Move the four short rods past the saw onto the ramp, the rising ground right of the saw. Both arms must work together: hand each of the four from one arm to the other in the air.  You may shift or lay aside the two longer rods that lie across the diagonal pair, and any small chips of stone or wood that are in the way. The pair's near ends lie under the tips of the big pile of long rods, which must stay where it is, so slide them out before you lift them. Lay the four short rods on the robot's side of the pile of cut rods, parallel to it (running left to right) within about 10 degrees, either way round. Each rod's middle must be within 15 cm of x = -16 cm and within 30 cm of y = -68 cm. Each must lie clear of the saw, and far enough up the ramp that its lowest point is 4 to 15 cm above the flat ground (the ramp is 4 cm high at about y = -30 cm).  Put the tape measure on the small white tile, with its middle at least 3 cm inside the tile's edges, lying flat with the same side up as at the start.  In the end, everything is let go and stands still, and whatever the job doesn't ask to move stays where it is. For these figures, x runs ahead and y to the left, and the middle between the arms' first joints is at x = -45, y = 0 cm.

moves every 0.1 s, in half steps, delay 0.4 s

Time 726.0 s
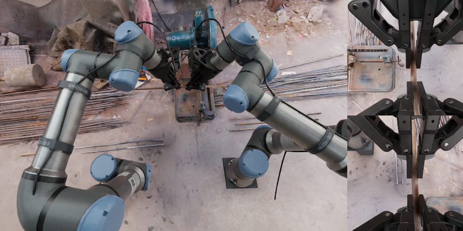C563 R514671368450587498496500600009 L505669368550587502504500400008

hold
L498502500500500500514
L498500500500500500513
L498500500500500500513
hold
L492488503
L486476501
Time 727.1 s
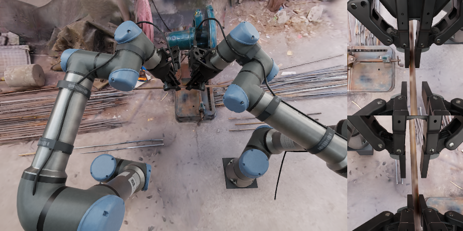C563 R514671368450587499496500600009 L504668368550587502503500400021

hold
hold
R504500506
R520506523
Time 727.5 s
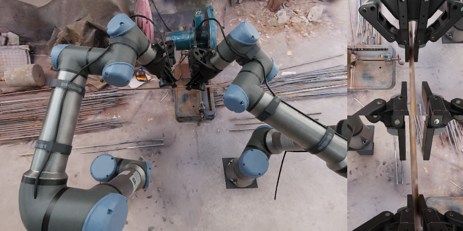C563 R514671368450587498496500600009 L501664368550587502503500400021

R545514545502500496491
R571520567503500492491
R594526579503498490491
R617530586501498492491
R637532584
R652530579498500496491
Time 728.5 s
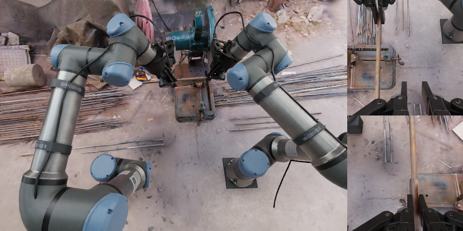C563 R540679387456590499495499600009 L500664368550586502504500400021

R638518516501500508491
R615514508501502508491
R586510502500502506491
R554506500
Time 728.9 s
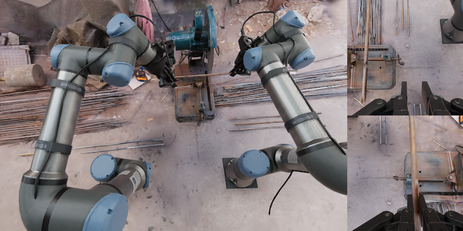C563 R570684397454589497495501600009 L500664368550586502504500400021

R524502500
R506498502
hold
hold
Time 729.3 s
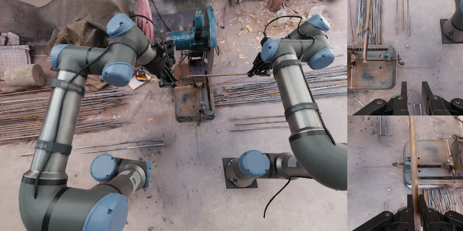C563 R589687398451587498496501600009 L500664368550586502504500400021

hold
R513514507
R549554518504500498491
R604614526504502494491
R658672521503502490491
R696714496501502488491
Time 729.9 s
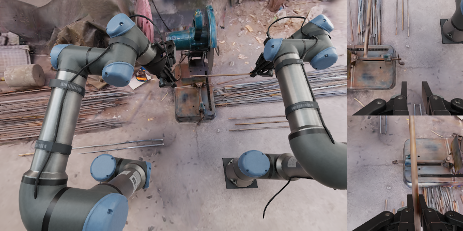C563 R591687398450587498496501600009 L500664368550586502504500400021

R715740454501500488491
R641658456500500494491
R633660424500500494491
R631670394
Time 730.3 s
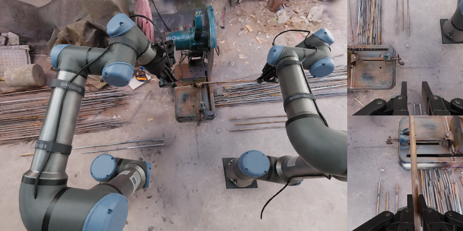C563 R611709402454589500497499600009 L500664368550586502504500400021

R615652399
R585630396498500498491
R570622387
R574642358496498498491
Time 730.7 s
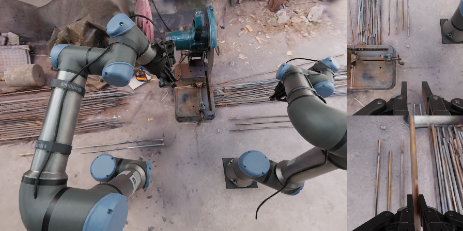C563 R645748388459591500497498600009 L500664368550586502504500400021

R539584407
R513536457
R503508488
hold
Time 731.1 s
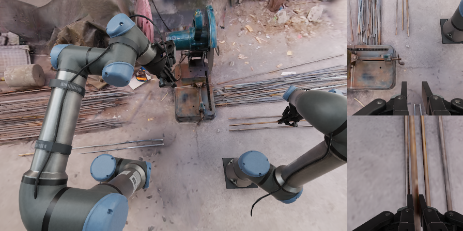C563 R658769370460592500497499600009 L500664368550586502504500400021

hold
hold
R500500500500500500514
R500500500500500500505
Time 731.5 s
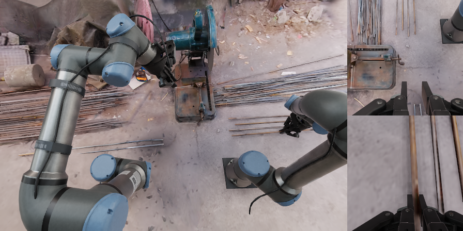C563 R661776362460592498496500600009 L500664368550586502504500400021

R500500500500500500515
R500500500500500500505
R500498500500500500508
hold
R502482500
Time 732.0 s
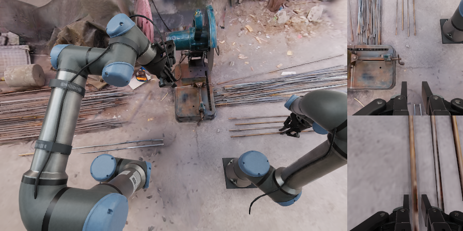C563 R661776362460592498496500600015 L500663368550586502504500400021

R504464500
R514430501
R520410501
R528398502
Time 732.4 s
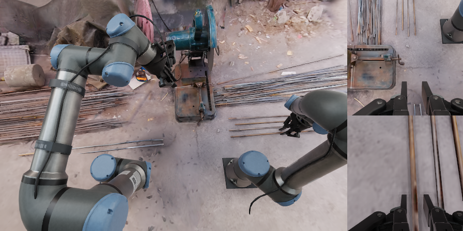C563 R661776362460592498496500600023 L500663368550586502504500400021

R526400502
R522418502
R516438501
R508470499
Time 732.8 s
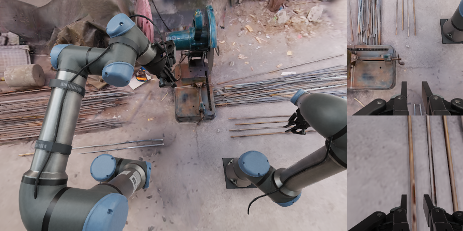C563 R664763362460591498496500600023 L500663368550586502504500400021

R504486500
hold
hold
hold
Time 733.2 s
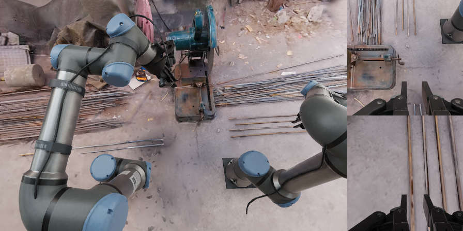C563 R667749362460592498496500600023 L500663368550586502504500400021

hold
hold
hold
hold
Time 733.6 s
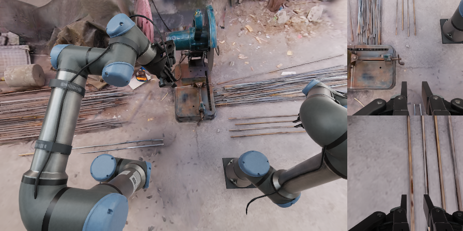C563 R667749362460592498496500600023 L500663368550586502504500400021

hold
hold
hold
hold
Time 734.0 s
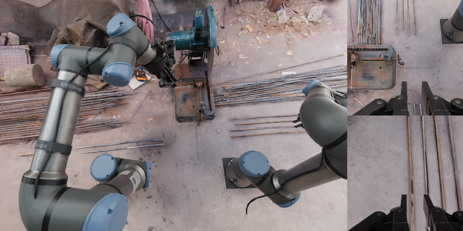C563 R667749362460592498496500600023 L500663368550586502504500400021

hold
hold
hold
hold
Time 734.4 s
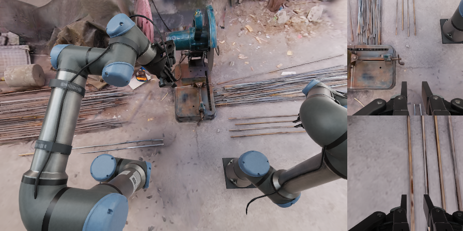C563 R667749362460592498496500600023 L500663368550586502504500400021

done
